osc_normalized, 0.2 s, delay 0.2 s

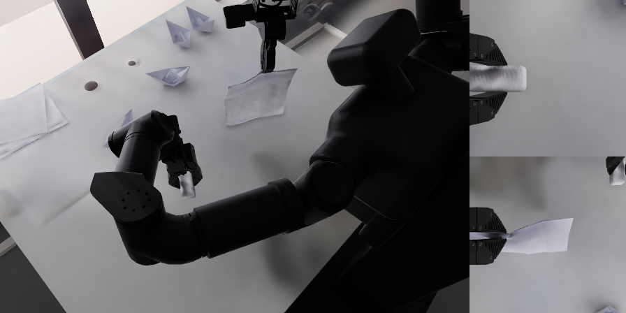R 364 -89 298, 0 1 -100, 81 -59 -1, 9. L 366 263 88, 5 -3 -100, -58 -81 -1, 39. Camera -79 540 1041, 35 -39 -85, -74 -67 0

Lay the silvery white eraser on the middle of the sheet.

[-0.127, 0.104, -0.054, 0.008, 0.006, -0.004, 1.00, 0.000, 0.000, 0.000, 0.000, 0.000, 0.000, 1.00]
